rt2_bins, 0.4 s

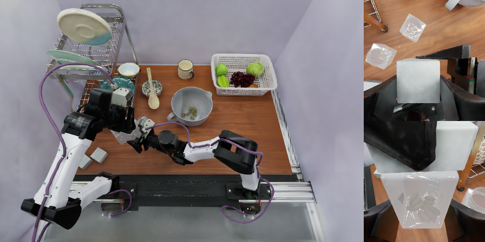R 203 211 167, 40 91 -4, 91 -41 -9, 57. L 215 218 261, 57 -29 -77, -34 -93 11, 57. Camera -160 5 965, 48 -1 -88, 0 -100 1

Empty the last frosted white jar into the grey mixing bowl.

0 127 129 127 128 128 130 209 130 129 143 128 128 126 206
